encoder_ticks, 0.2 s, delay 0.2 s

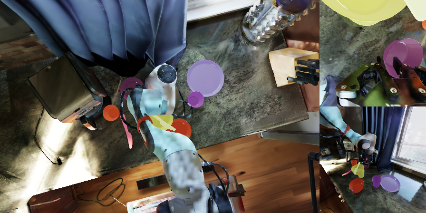R joints -4 21 4 -109 16 130 -1, 630 39 87, 2 24 -97, 19 95 24, 32. Camera 461 27 1300, 7 -2 -100, -24 -97 0
2000,2285,2092,809,2232,3533,2040,32

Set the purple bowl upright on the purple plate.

1993,2293,2098,825,2250,3537,2019,32
